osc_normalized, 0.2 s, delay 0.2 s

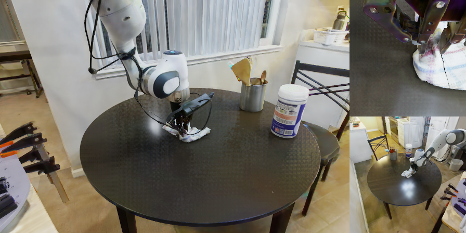R 684 -97 42, 17 2 -99, 98 -9 17, 22. Camera 127 -597 506, 63 62 -47, 69 -72 -3

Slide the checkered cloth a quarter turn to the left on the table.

[-0.004, 0.001, 0.001, 0.006, 0.003, -0.003, 1.00]
